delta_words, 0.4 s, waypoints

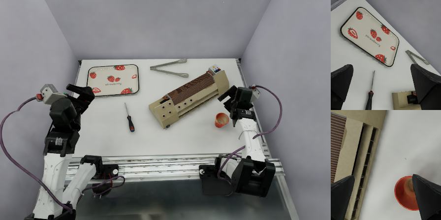R 348 793 507, 23 62 75, 71 42 -56, 87. L -333 639 436, -29 23 93, 69 -62 36, 87. Camera 958, 2 86 50, 100 -3 0

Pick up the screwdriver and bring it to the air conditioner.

L right 18 down 34 away 11 tipnear 10 cw 5 tipleft 1 close 39
